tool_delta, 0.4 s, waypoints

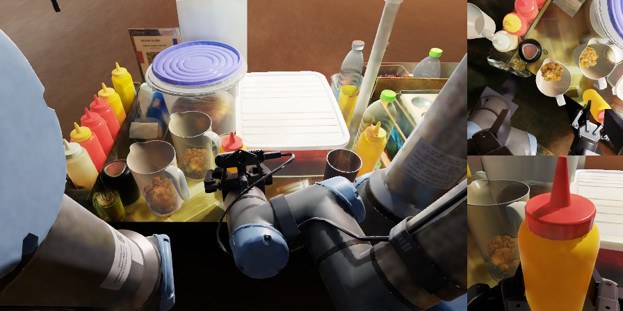R -17 490 476, -13 37 92, 99 0 14, 57. L -238 146 509, 0 100 0, 83 0 55, 87. Camera 628, -2 69 72, 100 3 0

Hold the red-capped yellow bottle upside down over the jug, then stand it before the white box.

R477503513500500500460 L500500500500500500501
